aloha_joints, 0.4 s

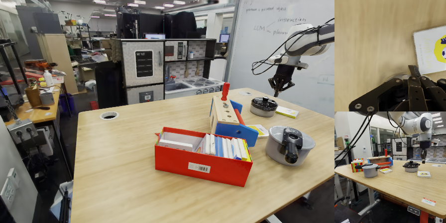R joints -48 45 32 -73 -23 112 -107, 668 -323 86, 0 0 -100, -100 -1 0, 0. Camera 249 639 392, 77 -46 -45, -51 -86 2
[-0.836, 0.783, 0.567, -1.269, -0.403, 1.951, -1.864, 0.00]

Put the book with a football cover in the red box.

[-0.815, 0.829, 0.551, -1.252, -0.418, 1.979, -1.854, 0.00]
